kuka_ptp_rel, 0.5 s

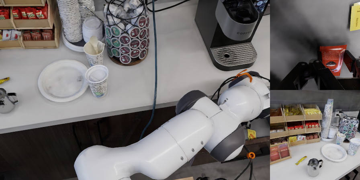R joints -63 77 3 -57 14 124 -135, 375 -595 -152, 14 25 -96, -89 46 -1, 44. Camera -212 -27 1107, 55 -8 -83, -14 -99 0

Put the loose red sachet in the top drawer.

PTP_REL {A1 -0.33, A2 0.11, A3 0.58, A4 0.29, A5 -0.74, A6 -0.22, A7 0.31}
GRIP(3.8)
